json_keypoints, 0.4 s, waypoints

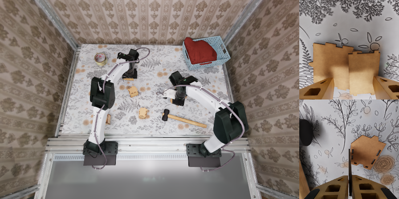R 288 -150 67, -1 0 -100, 97 -23 -1, 2. L 481 164 18, 14 11 -98, 6 -99 -10, 44. Camera 23 21 850, 33 0 -94, 2 -100 1
{"right": {"points": [289.5, -150.5, 186.7, 277.5, -148.0, 66.9, 299.1, -153.0, 66.6]}, "left": {"points": [464.5, 151.1, 136.0, 483.0, 131.8, 14.7, 479.5, 195.8, 21.1]}}

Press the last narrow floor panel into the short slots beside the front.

{"right": {"points": [294.1, -148.6, 190.6, 282.3, -146.1, 70.8, 301.5, -151.5, 70.5]}, "left": {"points": [466.4, 150.2, 149.6, 482.1, 130.2, 27.9, 479.1, 194.9, 34.3]}}
